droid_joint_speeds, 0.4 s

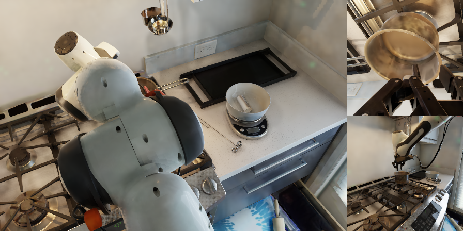R joints 33 34 -12 -89 -23 141 36, 740 254 218, 43 -20 -88, -1 97 -23, 36. Camera -48 67 955, 67 -1 -74, -2 -100 0

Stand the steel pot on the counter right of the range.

[0.05, 0.13, -0.04, 0.18, 0.00, -0.07, 0.10, 0.55]
